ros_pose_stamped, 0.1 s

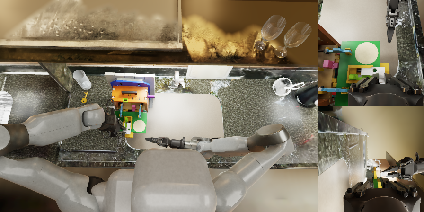R 261 42 99, 16 99 0, 0 0 100, 20. L 290 151 134, 1 -37 -93, -100 3 -2, 14. Camera 50 -5 1217, 33 -1 -94, 1 -100 1
right_pose: {position: {x: 0.2606, y: 0.0418, z: 0.0994}, orientation: {x: 0.055, y: 0.704, z: 0.706, w: 0.057}}
right_gripper: {position: 0.0200}
left_pose: {position: {x: 0.2900, y: 0.1510, z: 0.1339}, orientation: {x: 0.682, y: -0.706, z: 0.140, w: 0.129}}
left_gripper: {position: 0.0137}

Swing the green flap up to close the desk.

right_pose: {position: {x: 0.2605, y: 0.0419, z: 0.0992}, orientation: {x: 0.055, y: 0.705, z: 0.705, w: 0.057}}
right_gripper: {position: 0.0198}
left_pose: {position: {x: 0.2938, y: 0.1510, z: 0.1347}, orientation: {x: 0.682, y: -0.706, z: 0.140, w: 0.130}}
left_gripper: {position: 0.0001}
